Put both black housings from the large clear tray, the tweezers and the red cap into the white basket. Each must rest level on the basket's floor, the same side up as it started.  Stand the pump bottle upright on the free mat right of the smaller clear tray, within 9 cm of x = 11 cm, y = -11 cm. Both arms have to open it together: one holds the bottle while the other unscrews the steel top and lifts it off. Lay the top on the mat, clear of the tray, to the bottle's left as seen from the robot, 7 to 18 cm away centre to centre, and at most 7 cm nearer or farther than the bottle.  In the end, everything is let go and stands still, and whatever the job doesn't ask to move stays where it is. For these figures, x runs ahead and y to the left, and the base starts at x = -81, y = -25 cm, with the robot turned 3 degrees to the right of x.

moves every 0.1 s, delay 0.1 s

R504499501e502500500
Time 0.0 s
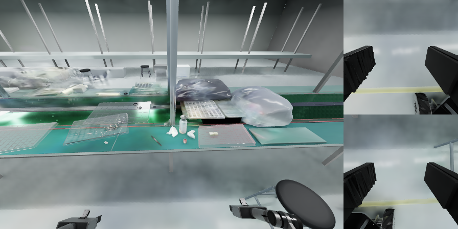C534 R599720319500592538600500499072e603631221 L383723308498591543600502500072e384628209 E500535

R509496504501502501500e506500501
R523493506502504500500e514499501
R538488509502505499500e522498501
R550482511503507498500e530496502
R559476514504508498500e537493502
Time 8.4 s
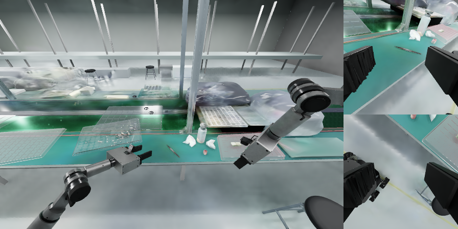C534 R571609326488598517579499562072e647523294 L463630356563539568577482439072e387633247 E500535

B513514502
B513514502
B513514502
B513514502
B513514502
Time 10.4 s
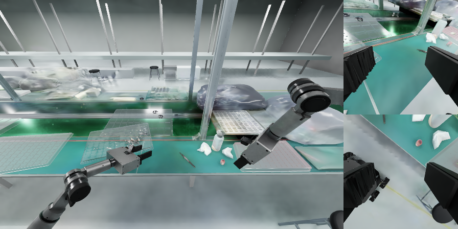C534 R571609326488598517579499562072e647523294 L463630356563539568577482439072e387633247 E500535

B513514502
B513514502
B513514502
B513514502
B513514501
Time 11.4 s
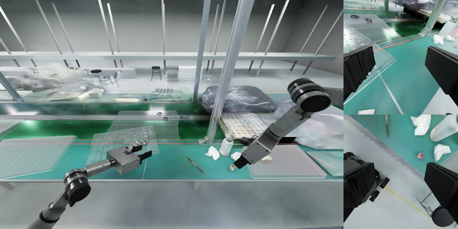C534 R571609326488598517579499562072e647523294 L463630356563539568577482439072e387633247 E500535

B513514502
B513514502
B512514502
B512514501
B513514501
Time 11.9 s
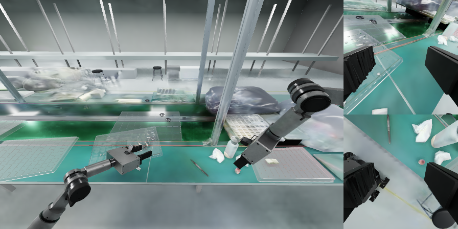C534 R571609326488598517579499562072e647523294 L463630356563539568577482439072e387633247 E500535

B513514502
B513514502
B513514502
B513514502
B513514501
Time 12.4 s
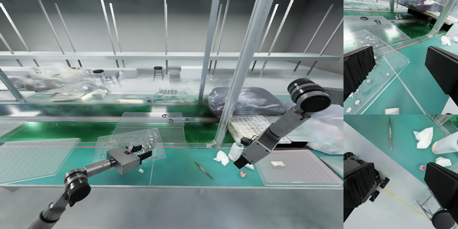C534 R571609326488598517579499562072e647523294 L463630356563539568577482439072e387633247 E500535

B513514501
B513514502
B513514502
B513514502
B513514502
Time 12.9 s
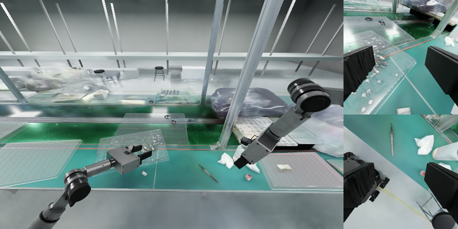C534 R571609326488598517579499562072e647523294 L463630356563539568577482439072e387633247 E500535

B513514501
B513514501
B513514501
B513514502
B513514502
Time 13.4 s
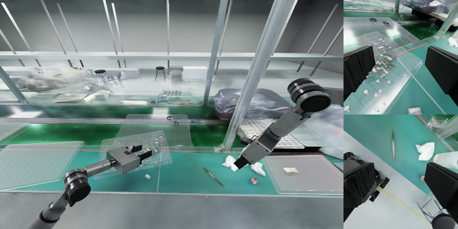C534 R571609326488598517579499562072e647523294 L463630356563539568577482439072e387633247 E500535

B513514502
B513514502
B513514502
B513514502
B513514502
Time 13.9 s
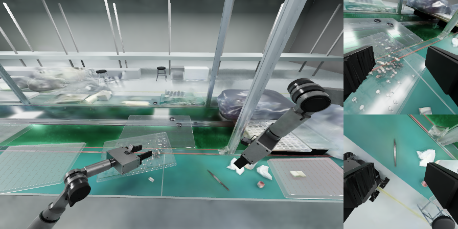C534 R571609326488598517579499562072e647523294 L463630356563539568577482439072e387633247 E500535

B513514501
B513514501
B513515502
B513515502
B513514502
